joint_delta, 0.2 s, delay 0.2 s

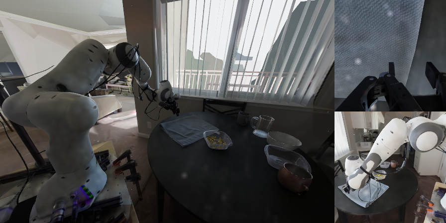R joints 44 51 -21 -92 13 160 24, 709 311 86, 39 -2 -92, 1 100 -1, 50. Camera 108 -425 530, 51 76 -40, 83 -56 1

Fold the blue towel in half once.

R496582505593511480531499
